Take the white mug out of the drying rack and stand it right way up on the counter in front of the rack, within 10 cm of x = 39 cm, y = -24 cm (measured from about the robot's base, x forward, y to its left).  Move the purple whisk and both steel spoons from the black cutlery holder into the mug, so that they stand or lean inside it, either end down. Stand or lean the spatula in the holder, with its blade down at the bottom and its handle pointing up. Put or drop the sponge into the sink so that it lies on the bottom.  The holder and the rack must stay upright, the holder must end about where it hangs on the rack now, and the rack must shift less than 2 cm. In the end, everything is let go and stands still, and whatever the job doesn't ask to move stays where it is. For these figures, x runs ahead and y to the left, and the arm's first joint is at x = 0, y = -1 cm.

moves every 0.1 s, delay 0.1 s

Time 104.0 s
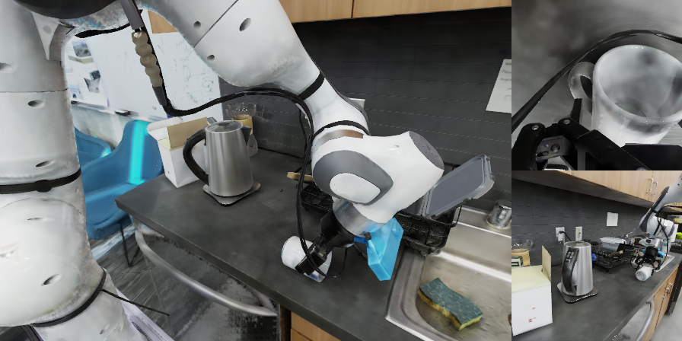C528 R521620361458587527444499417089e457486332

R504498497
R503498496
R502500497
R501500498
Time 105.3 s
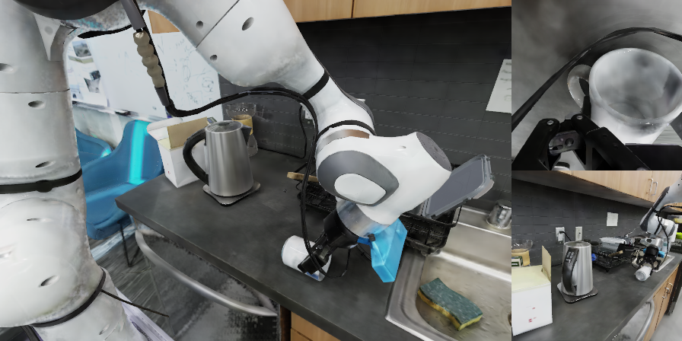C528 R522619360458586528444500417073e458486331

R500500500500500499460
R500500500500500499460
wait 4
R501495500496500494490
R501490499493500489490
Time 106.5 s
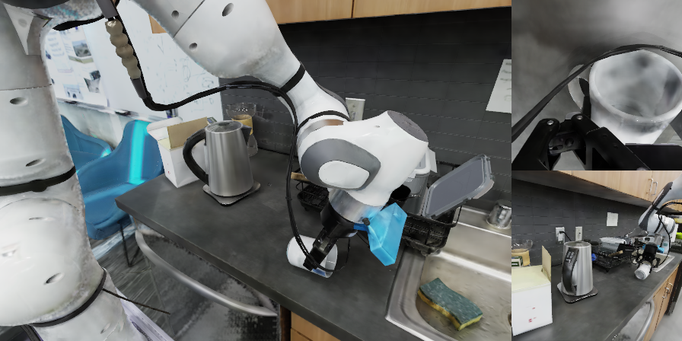C528 R526617360473594519445501417073e450483329

R492474498486500478490
R493478497487500478490
R494484497487500477490
R495489497487501477490
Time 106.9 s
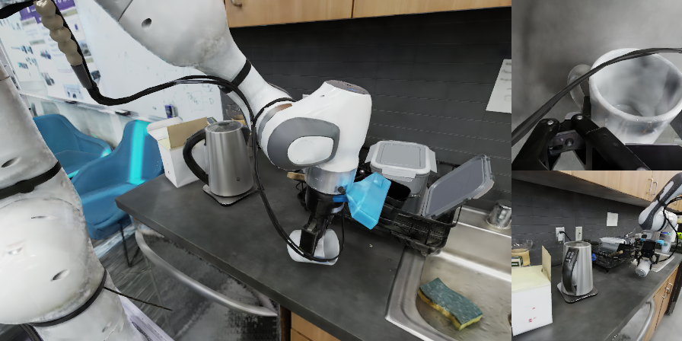C528 R526611361495600504447501415073e438479323

R496492497487501477490
R498493496487501477490
R500494495487501477490
R502493494487501477490
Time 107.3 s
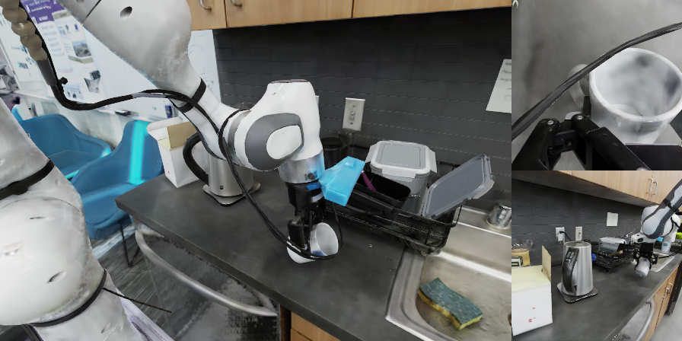C528 R525610361518598491448501414073e431478321

R503493494487501477490
R505492495487501476490
R507492495487501476490
R508491495487501475490
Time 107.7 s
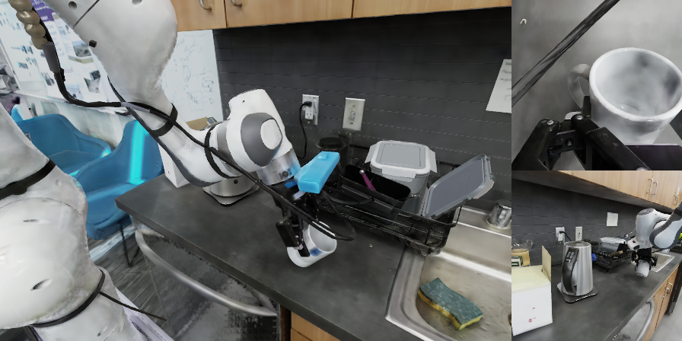C528 R525611361539589478450501413073e429478323

R509491493486502475490
R511490494486502474490
R513491495486501474490
R514491497486501474490
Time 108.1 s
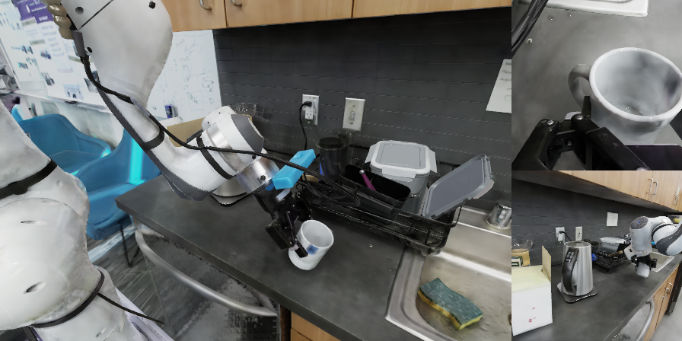C528 R525610360558575467451500413073e428478326

R513497499489501478490
R513501501492501482490
R513503503495500485490
R514503503496500488490
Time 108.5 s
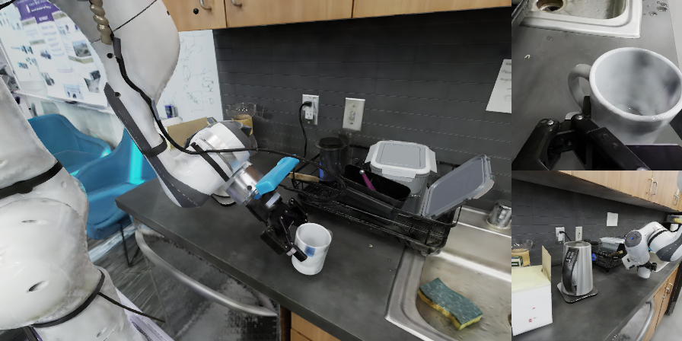C528 R525612359570560460451498413073e432479330

R515501504497500490490
R515500505498500491490
R515499506498500491490
R514501506499500492490
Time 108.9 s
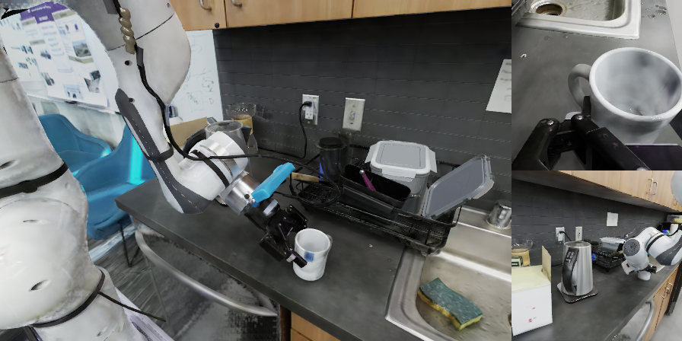C528 R525614358572555458451498413073e437480333

R513500506499500493490
R512500505500500494490
R511500505500501495490
R510500505500501496490
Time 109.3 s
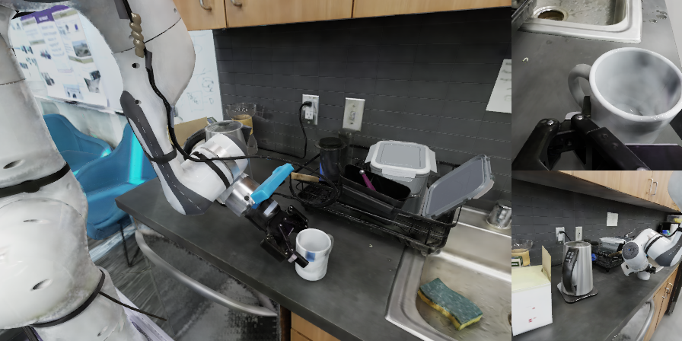C528 R526615358574552458451498413073e439480335

R510500505500500496490
R509500505501500496490
R508500504501500497490
R506499503
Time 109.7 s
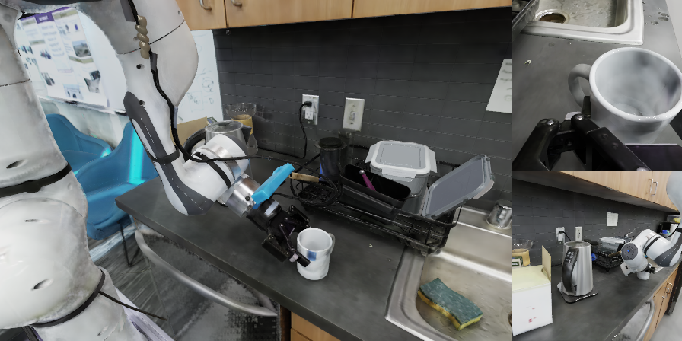C528 R527615359575551458451499413073e440481335

R504499501
R503499500
R502499500
R502499500
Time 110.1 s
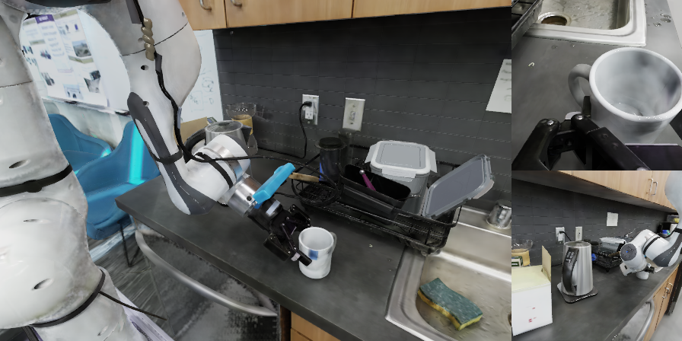C528 R528615360576550458451500413073e441481336

hold
hold
hold
hold
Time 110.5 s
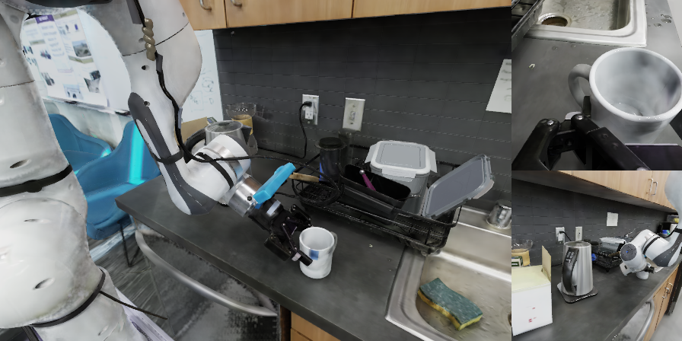C528 R528615360576550458451500413073e441481336

hold
hold
R500500500500500500516
R500500500500500500516
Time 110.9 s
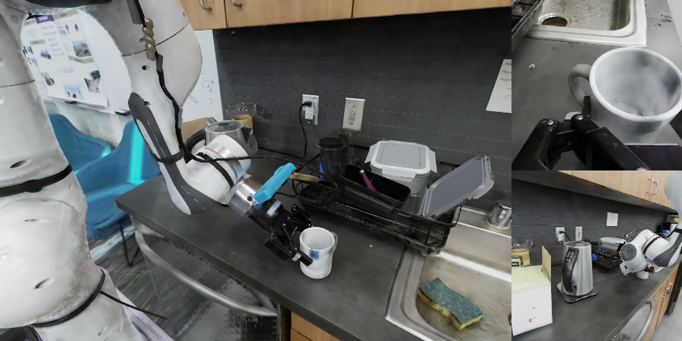C528 R528615360576550458451500413073e441481336

R500500500500500500516
R500500500500500500510
hold
hold
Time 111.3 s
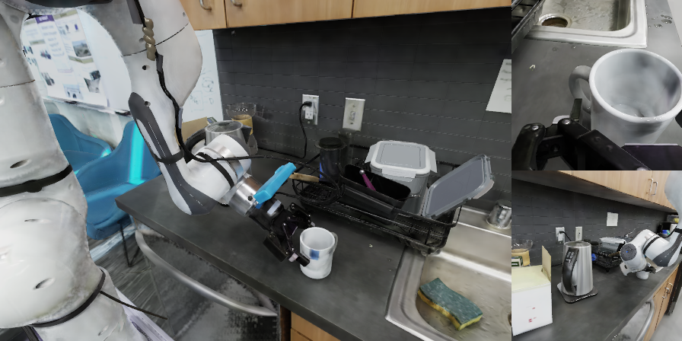C528 R529615360576550458451501413089e441481336

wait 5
R488489506
R476478512
R470466517504504500495
R468454518507507500495
R478451512512511499489
R488453505515514499493
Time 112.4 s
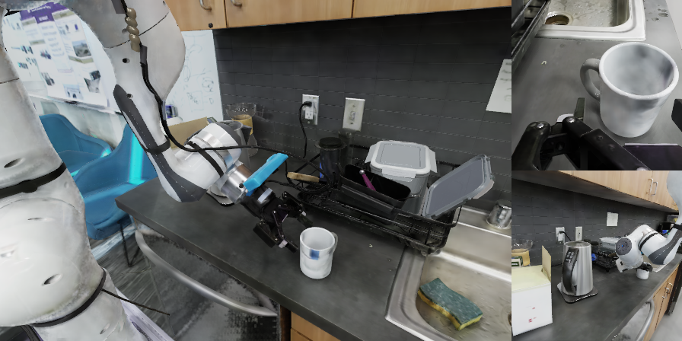C528 R523609366574553457447506415083e434480334

R496458501518516499487
R500463501519517500493
R502466503520517501487
R503467504521517501493
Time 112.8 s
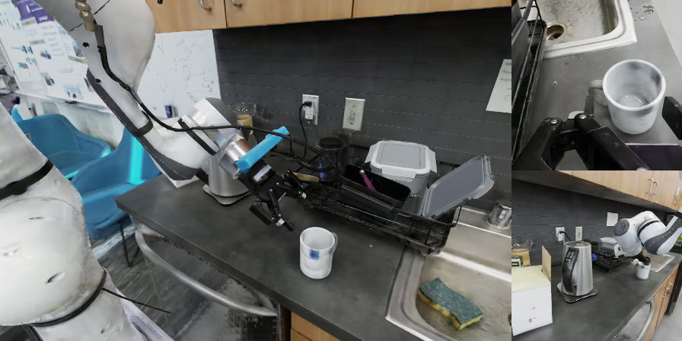C528 R522597369568559456435522427068e424478327

R503468505521517501487
R503469506522517501493
R504470507522518501489
R504472508522518500495
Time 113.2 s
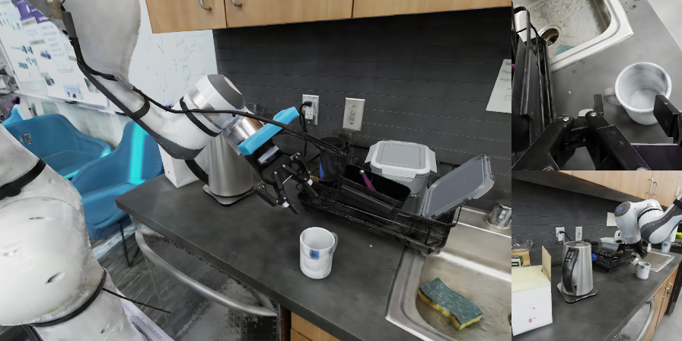C528 R524588371561568459424536446054e419478323

R505474510522518500490
R506476512522518500495
R507478514522519500493
R508480515522519500500
